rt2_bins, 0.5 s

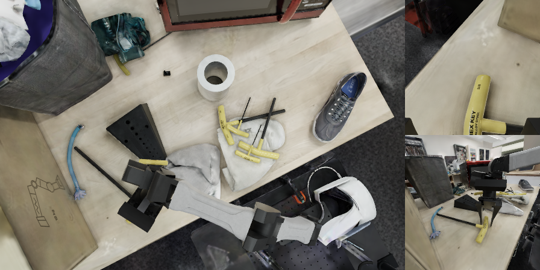R 316 407 13, -35 66 -66, 87 49 3, 39. Camera 388 178 896, 4 -2 -100, -46 -89 0

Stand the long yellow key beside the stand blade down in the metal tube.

0 127 127 157 139 122 126 255
